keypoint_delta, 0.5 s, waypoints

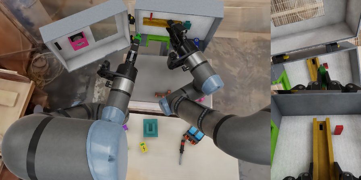R 121 649 525, -45 -1 89, 1 -100 0, 37. L -17 624 429, 26 1 97, 20 -98 -4, 9. Camera 1769, -3 94 35, 100 3 0

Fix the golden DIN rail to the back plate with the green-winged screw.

R502500501502463500501538500 L543525561472508505483492503
